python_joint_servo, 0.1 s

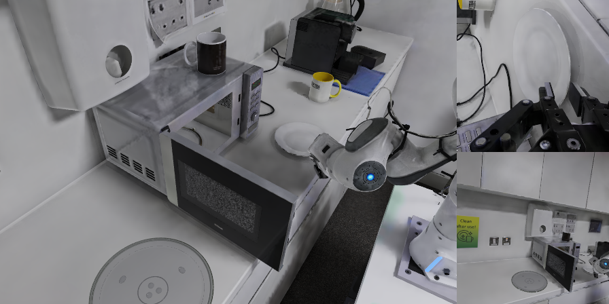R joints -19 -23 39 -163 -77 139 46, 417 -22 61, 52 -68 -52, -32 41 -85, 25. Camera 230 820 745, 39 -66 -65, -85 -52 2
arm.servo_j([-0.337, -0.405, 0.678, -2.853, -1.342, 2.422, 0.811])
arm.gripper.move(0.025)

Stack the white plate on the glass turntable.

arm.servo_j([-0.361, -0.370, 0.702, -2.850, -1.358, 2.420, 0.853])
arm.gripper.move(0.026)
